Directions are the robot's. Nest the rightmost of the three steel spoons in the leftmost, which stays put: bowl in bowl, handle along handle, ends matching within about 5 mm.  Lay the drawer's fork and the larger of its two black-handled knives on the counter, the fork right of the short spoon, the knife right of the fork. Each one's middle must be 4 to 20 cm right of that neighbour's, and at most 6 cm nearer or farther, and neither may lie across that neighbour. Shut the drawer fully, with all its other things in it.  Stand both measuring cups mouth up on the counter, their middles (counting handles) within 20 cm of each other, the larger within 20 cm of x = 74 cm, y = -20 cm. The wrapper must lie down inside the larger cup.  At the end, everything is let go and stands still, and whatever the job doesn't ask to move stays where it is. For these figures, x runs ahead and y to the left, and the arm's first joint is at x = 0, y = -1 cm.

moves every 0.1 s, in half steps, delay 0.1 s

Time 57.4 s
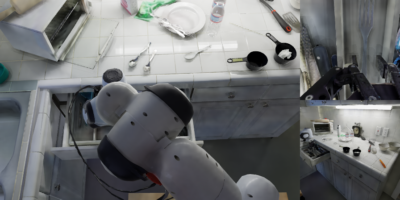C563 R470778377500600503497497600033e501629302

R497524498494498498500
R497526498494500498500
R497528501
R496526502
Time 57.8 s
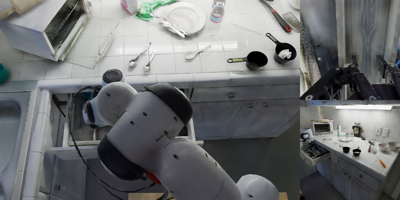C563 R470780376500600502496498600033e500629303

R497522505
R497516505
R497514505
R495512504
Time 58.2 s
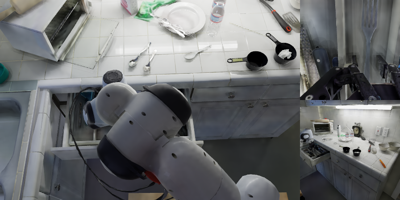C563 R470781376500600501496499600033e500631303

R495512504
R496510502
R497508501497500501467
R500508500497500501467
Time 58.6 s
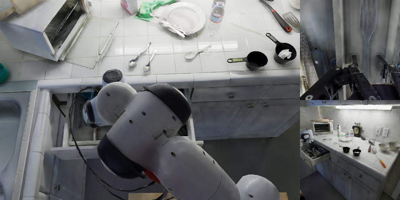C563 R470782377500600501497499600032e500631304

R501508498498498499470
R504510498498498499479
R504510498501500498480
R504508498501500498480
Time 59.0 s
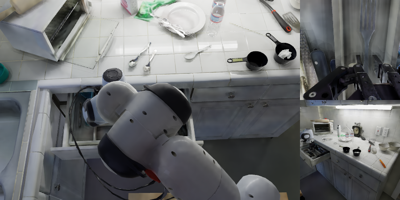C563 R469782377500600500496500600020e500631304

R504508498
R504508498
R504508498
R504508498
R504508498
R504508498
R504510498
R504510498
R504508498
R504508498
R504508498
R504510498
R504508498
R504508498
R504508498
R504508498
R504508498
R505492496
R503476495506500499490
R503448495508500498490
R505422493513500499490
R504384491513496499490
R507354483513494499490
R510320475510490500490
R515300467504488498490
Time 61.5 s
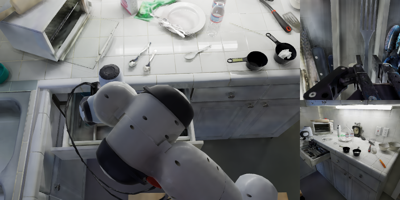C563 R468771379500600505493495600020e501625299

R520288460501486498490
R521286459498486499490
R542300473496474499490
R559316492496462499490
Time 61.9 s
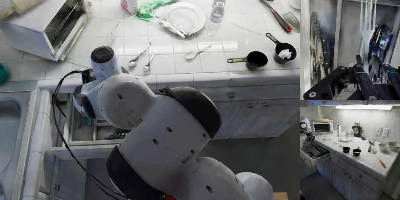C563 R467743380500600507482493598020e510610290

R591368533497440498490
R615414566495424497490
R630458594496416495490
R632484612497412493490
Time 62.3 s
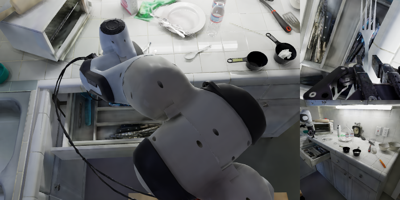C563 R478724387498600505454495589020e523602289

R622498620497410493490
R609506623496410495490
R600510629496410495490e515554595
R598510633496410495490e521564600
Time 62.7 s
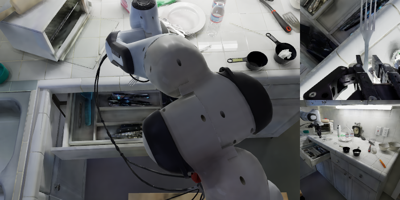C563 R499723405498600503419497559020e527606299

R593516629496414495490
R593520627496418495490
R563542592498442496490
R535560563499462494490
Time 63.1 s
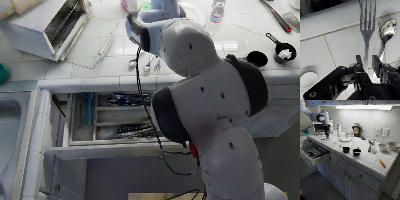C563 R513726421498600501403498523020e530613312

R507556532501480496490
R491544516501490496490
R489524512
R493512514
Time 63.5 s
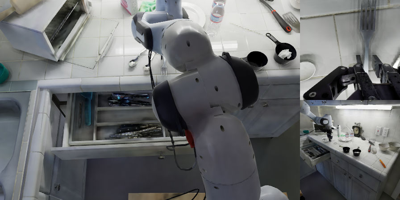C563 R518737427500600497400500507020e531622320

R500500500500500500490
hold
hold
hold
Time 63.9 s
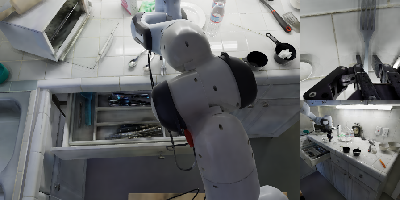C563 R517738427500600497400500507020e530623321

hold
R500500500500500500514
R500500500500500500509
R500500500500500500509
hold
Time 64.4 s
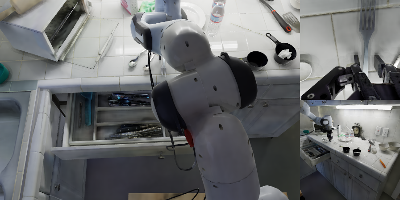C563 R517738427500600497400500507028e530623321

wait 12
R501472498
R501446498
R484424470500514500500
R469408440503528499500
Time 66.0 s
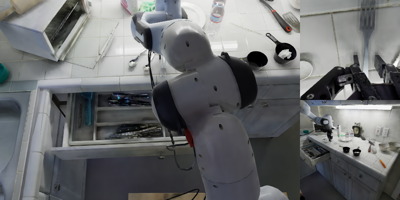C563 R517737428499600497400499507029e530622320

R445430392503550499500
R427458348503566499500
R418486323504576501500
R419504314507580500500
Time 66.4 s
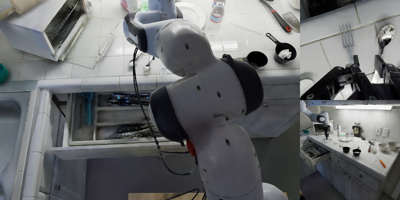C563 R508729417498600497404499530029e529614311

R424508310509582501500
R430508312511582502500
R432506316511582502500
R433506318511582502500
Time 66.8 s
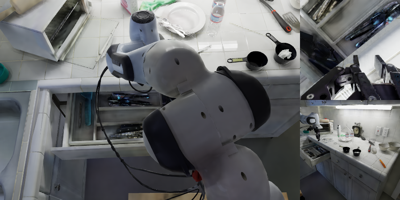C563 R496732396498600500421499561029e526605298

R435522329509580504500
R436538342511578505500
R446570373511568505500
R456594402509560504500e460516492
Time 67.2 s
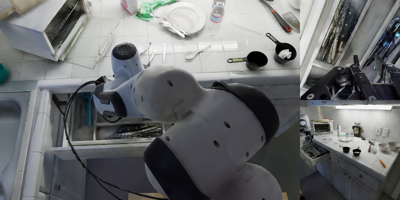C563 R482739369499600504455496589029e525600287

R466616436508550503500e437540518
R471632461507544505500
R480626486505532503500
R487614501506522502500
